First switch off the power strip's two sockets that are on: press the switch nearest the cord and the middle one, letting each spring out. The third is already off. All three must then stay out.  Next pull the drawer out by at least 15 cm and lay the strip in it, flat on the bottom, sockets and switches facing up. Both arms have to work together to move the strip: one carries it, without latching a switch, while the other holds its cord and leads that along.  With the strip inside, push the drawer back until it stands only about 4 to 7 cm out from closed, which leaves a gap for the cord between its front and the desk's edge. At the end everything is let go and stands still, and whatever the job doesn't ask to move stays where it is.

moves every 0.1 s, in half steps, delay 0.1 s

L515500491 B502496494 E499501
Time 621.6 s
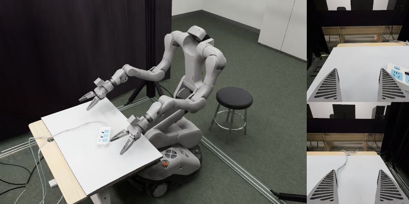C534 R374766637424541450444498583119e512750714 L441776543426547451446501584119e578751618 E500542

L531500482500496500500 B504491491
L541502477 B507487487
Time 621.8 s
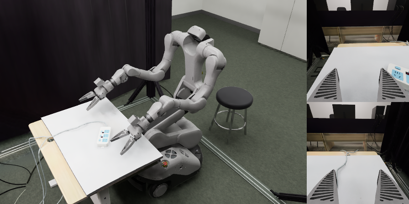C534 R374766638424541450445498583119e512750714 L443776542426547451445501584119e579751618 E500542

L540504478500496500500 B509483485
L542504479500496500500 B510481485
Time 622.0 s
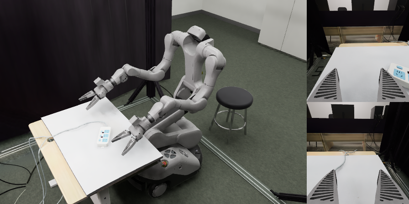C534 R372766641423541451446498584119e512750715 L444776541427547451445502583119e579752618 E500542

L539504482501496498500 B511480485
L539504482501496498500 B511480485
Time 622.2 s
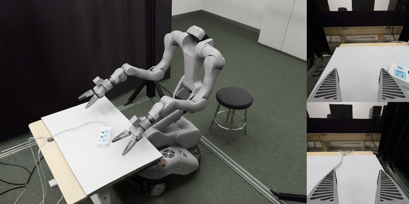C534 R370766644422541452447498585119e511750717 L444776541427547450445502583119e579752618 E500542

L537502480 B511480485
L540504480502496501500 B511480485
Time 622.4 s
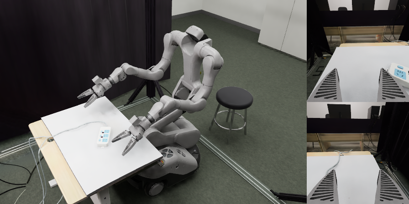C534 R368766647422541453448498585119e510750718 L444776541427547451445502583119e578753618 E500542

L540504479 B510480485
L539504483500496500500 B510480485
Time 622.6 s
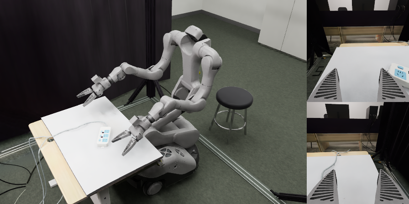C534 R365766651421541455450498586119e508750719 L444776541427547451445501583119e578754619 E500542

L540504481 B510480485
L541504479501496498500 B511480485
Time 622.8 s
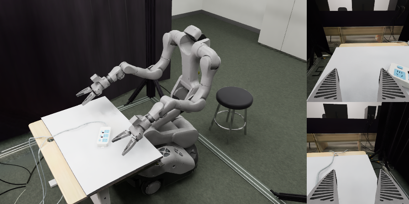C534 R364766654420541456451498587119e507750721 L444776541426547451445501583119e578754619 E500542

L541504479501496498500 B511481485
L539502482500496500500 B511481485
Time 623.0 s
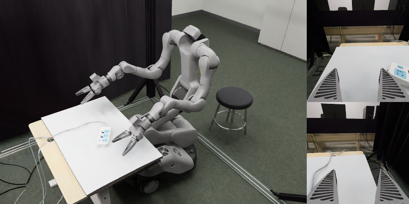C534 R361766658419541457452498588119e506750722 L444776541427547451445502583119e577754620 E500542

L540502480500496500500 B511481485
L539502482502496501500 B511480485
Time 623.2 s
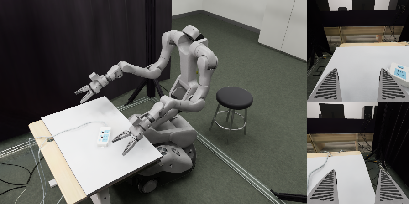C534 R359766662419541458453498588119e505750724 L445776541427547450444502583119e577755620 E500542

L539504481 B511480485
L538504481500496500500 B511480485
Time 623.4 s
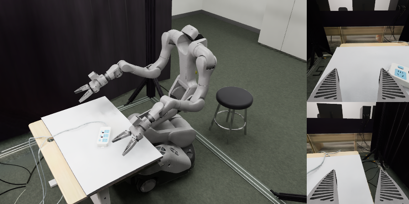C534 R358766665418541459454498589119e504750725 L445776541427547450445501583119e576755621 E500542

L541502480 B511480485
L540502481500496500500 B511480485
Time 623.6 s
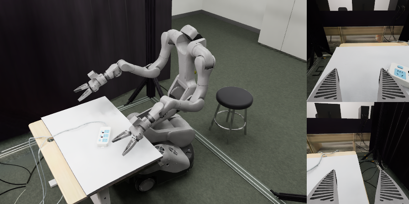C534 R355766669418541461456498590119e502750727 L445776541427546450445501583119e576755622 E500542

L540504481 B511480485
L539504483503496499500 B511480485
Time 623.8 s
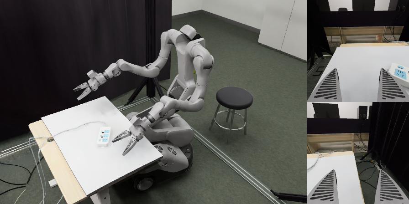C534 R353766672417541462457498590119e501750728 L445776541427546450445501583119e576755622 E500542

L539502480 B511480485
L539502482500496500500 B511481485
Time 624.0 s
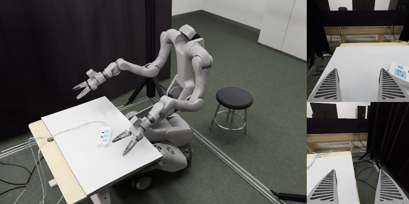C534 R351766677416541463459498591119e500750730 L445776541427547451445501583119e575756623 E500542

L539504480 B511481485
L538502481500496500500 B511481485
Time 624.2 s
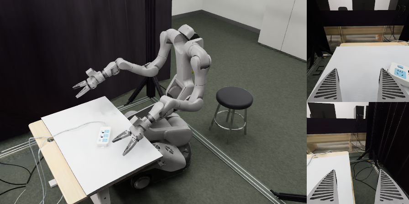C534 R349766680416541465460498592119e499750731 L445777541427547451445501583119e575756623 E500542

L539498479 B511480485
L538500481500496500500 B511480485
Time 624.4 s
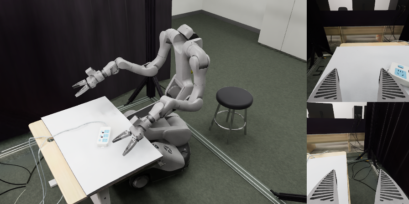C534 R347766684415541466462498592119e498750733 L445776541427547451445501583119e575756624 E500542

L538504481 B511480485
L539504483502496501500 B511480485
